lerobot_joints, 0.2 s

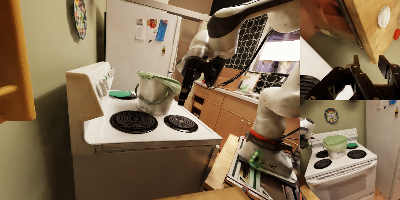R joints 16 -23 25 -142 63 124 -19, 275 425 191, -21 65 -73, -29 67 68, 37. Camera 100 811 305, 61 -73 -30, -73 -67 13
{"j1.pos": 15.7, "j2.pos": -22.8, "j3.pos": 25.3, "j4.pos": -141.8, "j5.pos": 63.1, "j6.pos": 123.8, "j7.pos": -18.6, "grip.pos": 42}

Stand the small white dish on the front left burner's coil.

{"j1.pos": 17.3, "j2.pos": -15.8, "j3.pos": 28.8, "j4.pos": -137.4, "j5.pos": 64.4, "j6.pos": 127.1, "j7.pos": -19.1, "grip.pos": 36}
